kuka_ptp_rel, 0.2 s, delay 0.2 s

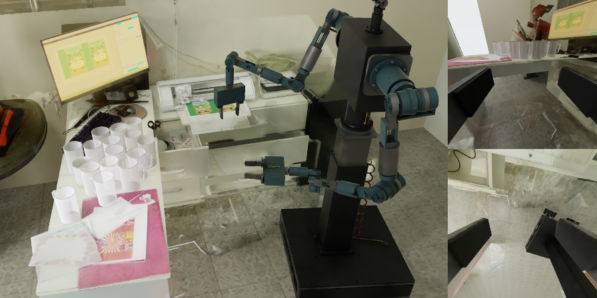R joints -65 100 108 -87 -17 108 50, 570 -349 84, 0 0 -100, -93 -36 0, 80. L joints -81 -88 148 -72 114 57 -119, 523 103 71, 99 -13 -1, -13 -99 0, 80. Torso joints 140. Base. Camera 718 1622 1222, -5 -82 -56, -100 6 0

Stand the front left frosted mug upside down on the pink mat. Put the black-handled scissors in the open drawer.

SET_base({forward 9.3, left -0.5, turn_left 0.00})
